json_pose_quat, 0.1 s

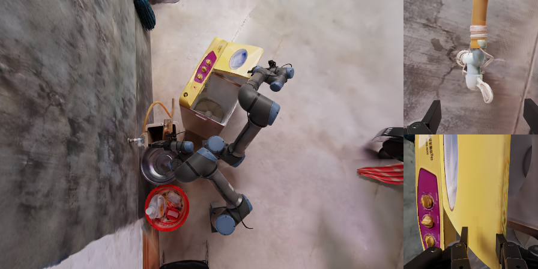R -340 -795 927, 68 -44 -59, -50 32 -81, 30. L 464 -324 839, 95 -20 -24, -29 -24 -93, 88. Camera 116 -1 2259, -2 -25 -97, -100 10 0
{"right": {"position": [-0.340, -0.795, 0.927], "rotation": [0.215, -0.428, 0.783, -0.397], "gripper": 0.030}, "left": {"position": [0.464, -0.324, 0.839], "rotation": [0.313, -0.583, 0.530, -0.530], "gripper": 0.088}}

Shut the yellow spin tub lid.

{"right": {"position": [-0.342, -0.794, 0.912], "rotation": [0.223, -0.424, 0.778, -0.407]}}
